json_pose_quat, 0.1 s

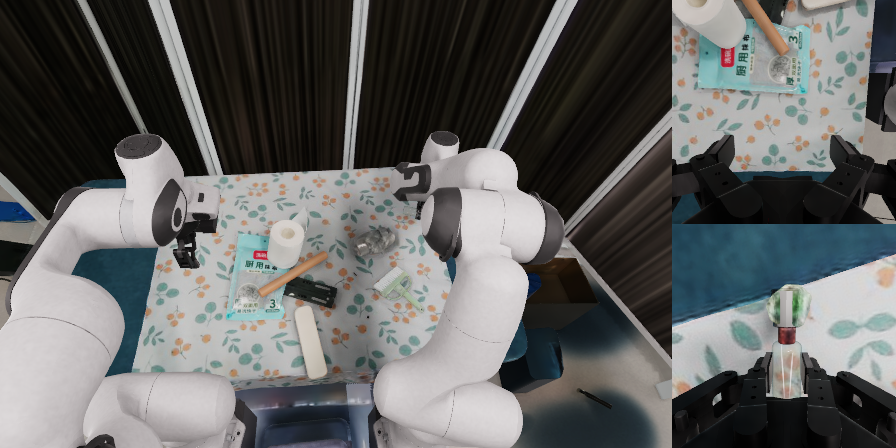R 614 -342 64, 1 -2 -100, -97 25 -1, 25. L 335 252 315, 2 -1 -100, -100 -3 -2, 85. Camera -121 -33 1104, 55 -3 -83, -1 -100 3
{"right": {"position": [0.614, -0.342, 0.064], "rotation": [0.001, 0.612, -0.791, 0.009], "gripper": 0.025}, "left": {"position": [0.335, 0.252, 0.315], "rotation": [0.000, -0.719, 0.695, -0.011], "gripper": 0.085}}

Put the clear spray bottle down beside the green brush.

{"right": {"position": [0.519, -0.346, 0.100], "rotation": [0.003, 0.681, -0.732, -0.002], "gripper": 0.000}}
